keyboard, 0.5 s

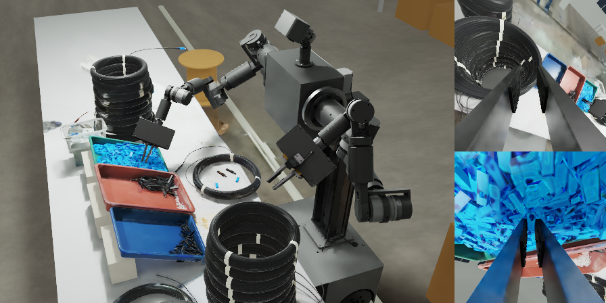R -344 1192 1682, -35 78 -51, 93 34 -12, 8. L 132 855 1094, -73 64 -23, -59 -43 68, 18. Camera 1274, 0 56 83, 100 0 0

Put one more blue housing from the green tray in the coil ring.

R> a1 f2 s1 x4 L> x1
